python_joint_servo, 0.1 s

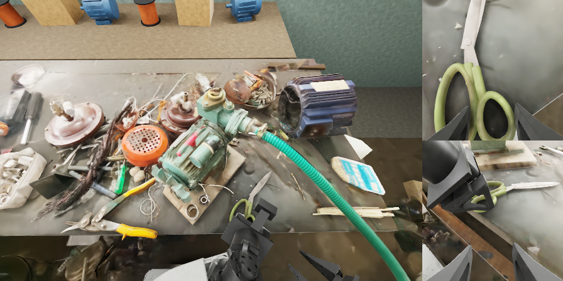R joints 57 -39 -14 120 -23 2 29, 278 -306 69, 67 59 -44, 66 -75 0, 39. L joints 9 9 -64 -101 54 49 -56, 364 -210 19, 49 -29 -82, -53 -84 -2, 44. Camera 321 -110 556, 50 2 -87, 1 -100 -1
right.servo_j([0.997, -0.680, -0.248, 2.090, -0.393, 0.043, 0.503])
right.gripper.move(0.039)
left.servo_j([0.157, 0.157, -1.123, -1.765, 0.949, 0.863, -0.982])
left.gripper.move(0.044)

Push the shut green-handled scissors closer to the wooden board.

right.gripper.move(0.040)
left.gripper.move(0.042)
